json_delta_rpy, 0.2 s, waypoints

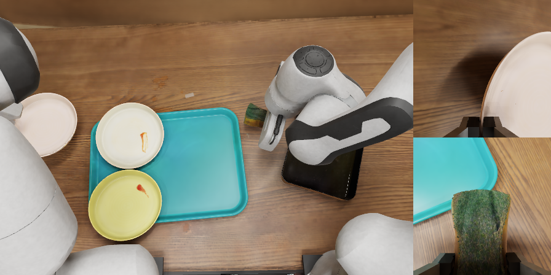R 387 -103 92, 4 13 -99, 95 -31 0, 43. L 391 577 86, -4 -34 -94, -2 -94 34, 3. Camera 29 37 905, 36 2 -93, -1 -100 -3

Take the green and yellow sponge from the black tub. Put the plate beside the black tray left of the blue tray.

{"right": {"grip": 0.00}, "left": {"position": {"x": 17.0, "y": 0.0, "z": -40.7}, "rotation": {"roll": -0.6, "pitch": -1.8, "yaw": -1.5}, "grip": 0.00}}
